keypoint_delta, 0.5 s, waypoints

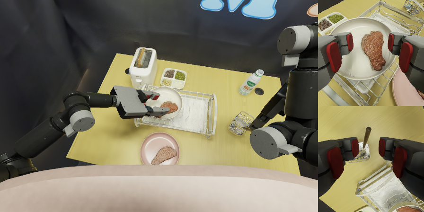R 437 634 251, 9 99 -11, -76 0 -65, 50. L 13 682 382, 67 66 33, 45 -1 -89, 84. Base. Head 0 62. Camera 843, 0 88 48, 100 0 0

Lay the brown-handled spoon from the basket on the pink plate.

R513512519505496459489496501 L513548514509482493531482488 B500500500
